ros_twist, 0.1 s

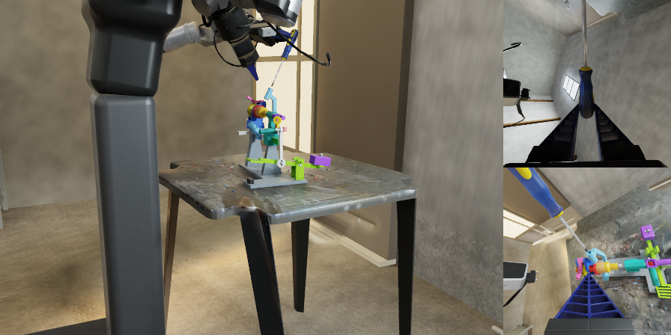R 343 76 291, 60 32 -73, -9 -88 -46, 0. L 461 90 407, 50 -83 -25, 76 56 -34, 29. Camera -218 -1180 325, 39 90 -22, 92 -40 0

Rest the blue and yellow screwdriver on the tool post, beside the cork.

right_twist: {linear: {x: 0.000, y: 0.000, z: 0.000}, angular: {x: 0.00, y: 0.00, z: 0.00}}
right_gripper: {position: 0.000}
left_twist: {linear: {x: -0.011, y: 0.004, z: -0.020}, angular: {x: 0.00, y: 0.00, z: 0.00}}
left_gripper: {position: 0.000}
